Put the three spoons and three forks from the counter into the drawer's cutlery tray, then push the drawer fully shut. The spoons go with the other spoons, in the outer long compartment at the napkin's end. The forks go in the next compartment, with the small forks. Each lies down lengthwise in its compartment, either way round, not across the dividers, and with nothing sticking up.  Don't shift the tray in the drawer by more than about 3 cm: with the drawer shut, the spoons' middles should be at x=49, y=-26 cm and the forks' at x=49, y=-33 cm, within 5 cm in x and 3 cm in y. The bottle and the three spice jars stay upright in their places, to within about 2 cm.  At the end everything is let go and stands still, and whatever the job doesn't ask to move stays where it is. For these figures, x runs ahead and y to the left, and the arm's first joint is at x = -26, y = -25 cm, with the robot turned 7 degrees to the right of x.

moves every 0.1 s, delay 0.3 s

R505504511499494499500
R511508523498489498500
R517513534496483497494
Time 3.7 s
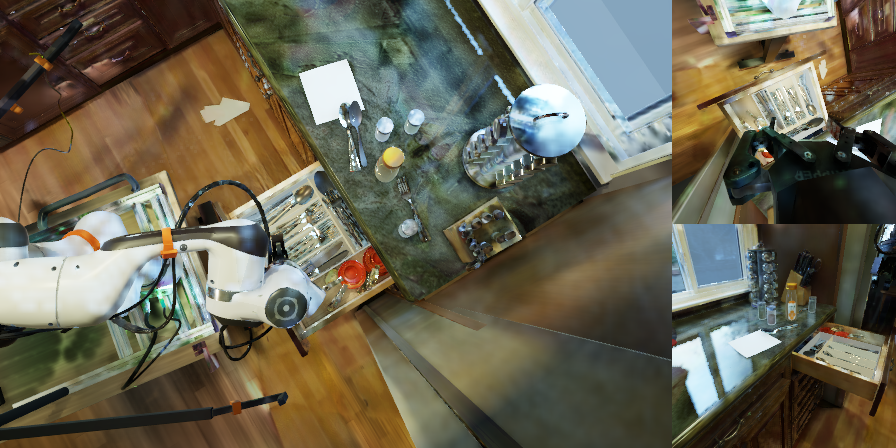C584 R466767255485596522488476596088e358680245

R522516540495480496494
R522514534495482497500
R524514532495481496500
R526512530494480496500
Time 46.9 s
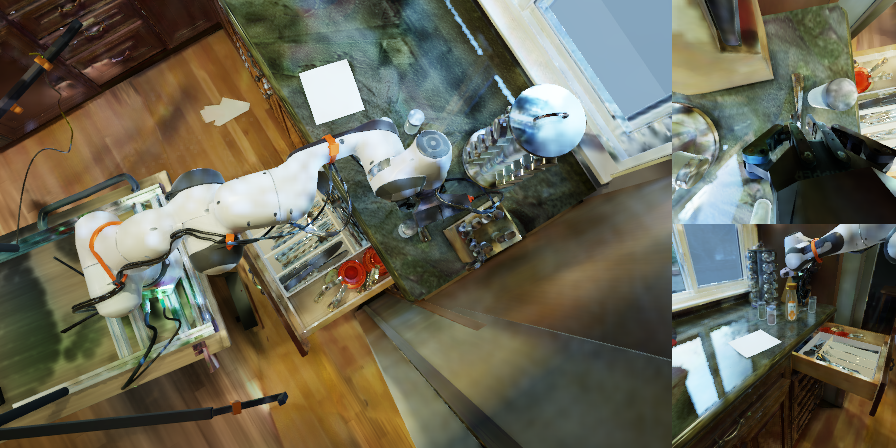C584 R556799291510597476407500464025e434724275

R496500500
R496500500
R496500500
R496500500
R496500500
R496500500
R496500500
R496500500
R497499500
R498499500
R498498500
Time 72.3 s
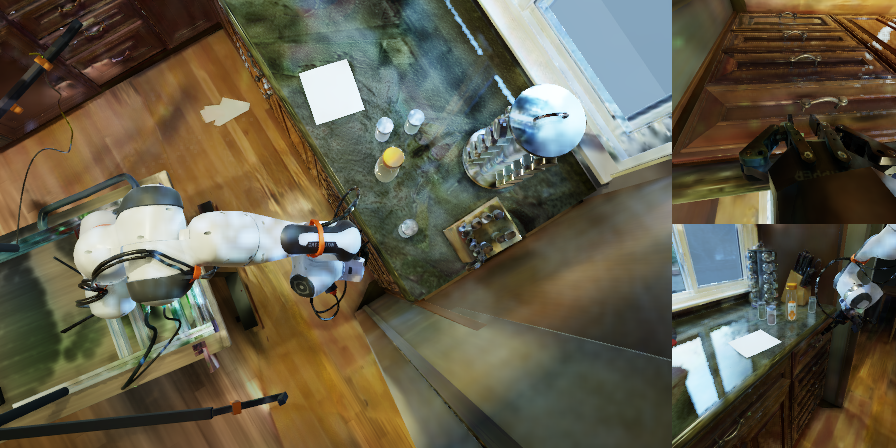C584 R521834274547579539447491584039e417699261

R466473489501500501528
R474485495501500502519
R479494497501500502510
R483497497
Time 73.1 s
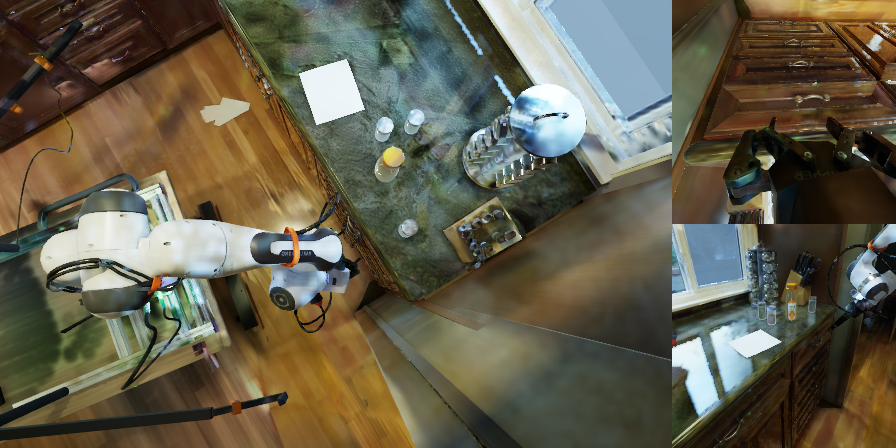C584 R511823268547579539446491584088e404690257

R499497501
hold
R501502501
R501503500
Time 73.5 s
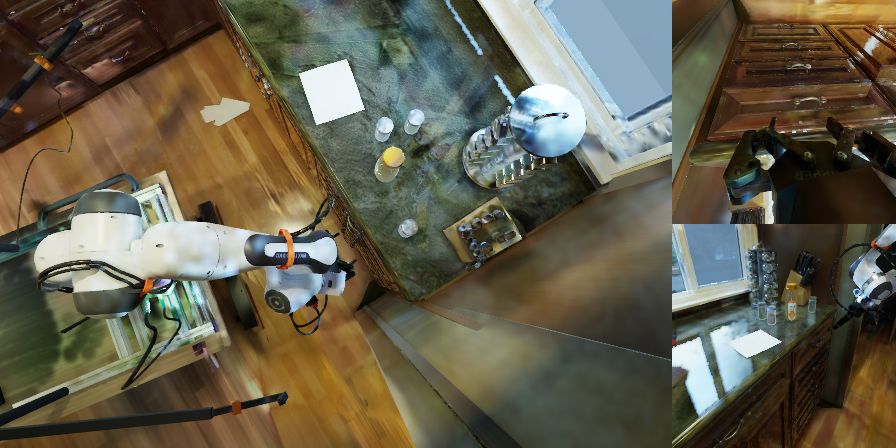C584 R508821267547579539447490584088e402689257

R502503499
R502502499
R502502499
R502502499
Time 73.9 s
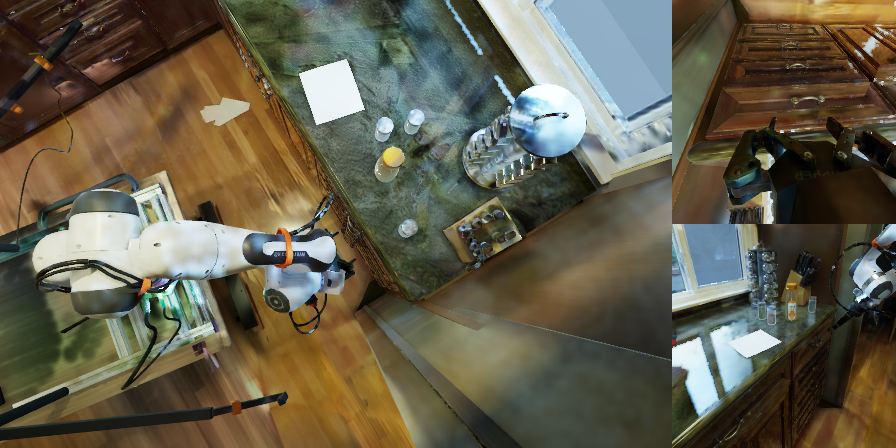C584 R508821268547579539446490584088e401688257

R502502499
R502502499
R502502500
R502502500
R502502500
R502501500
R503501500
R503500500
R503500500
R502500500
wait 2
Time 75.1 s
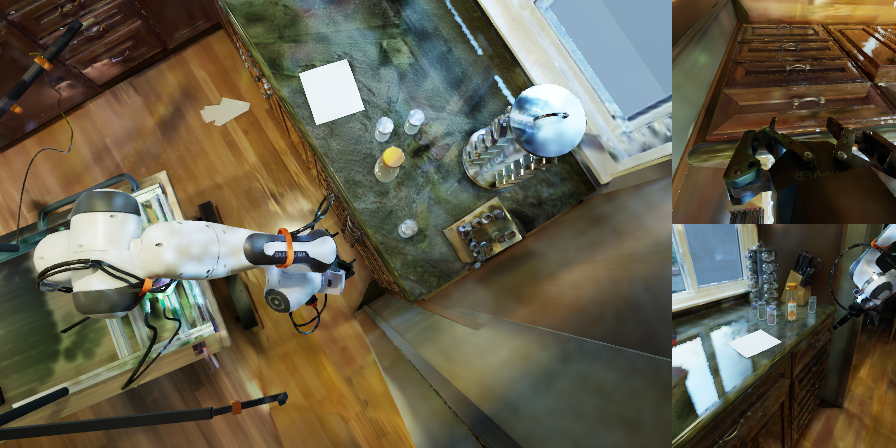C584 R508822267547579539446490584088e402689257

hold
hold
hold
hold
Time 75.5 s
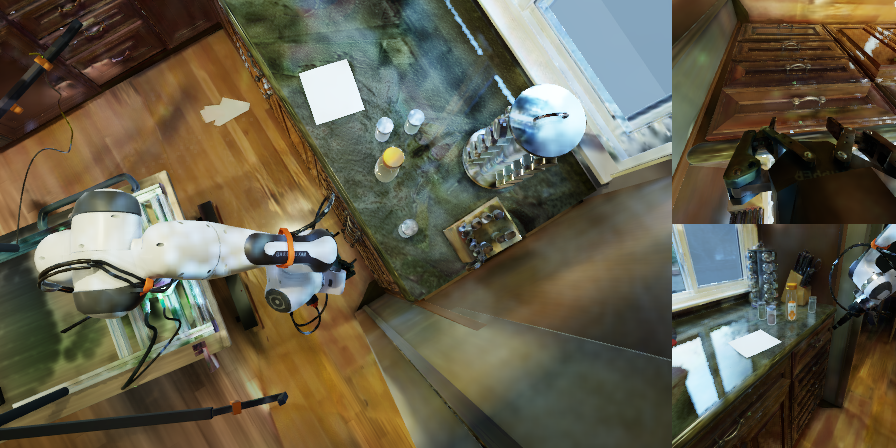C584 R508822267547579539446490584088e402689257

hold
hold
hold
hold
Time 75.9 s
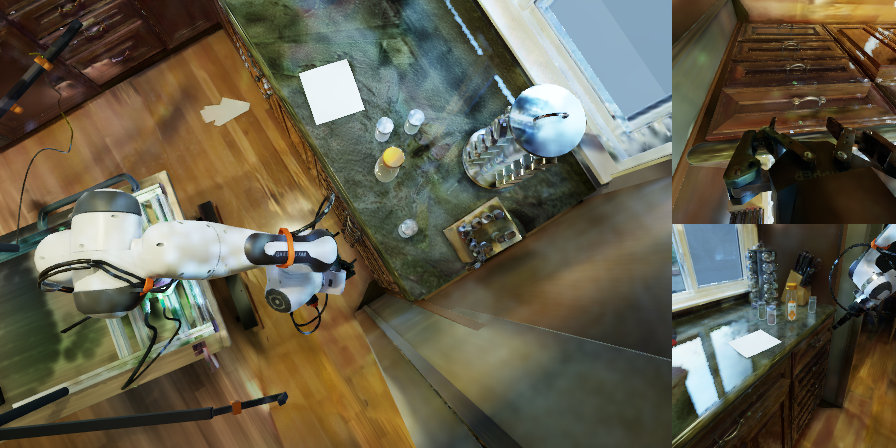C584 R508822267547579539446490584088e402689257

hold
hold
hold
hold
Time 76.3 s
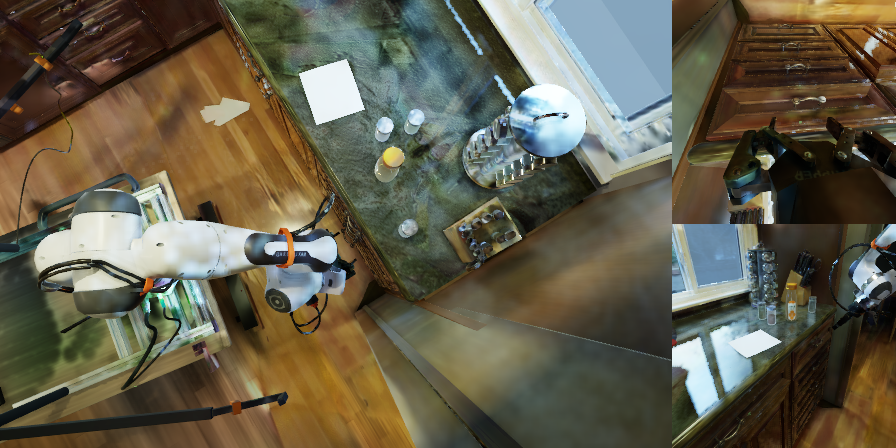C584 R508822267547579539447490584088e402689257

done
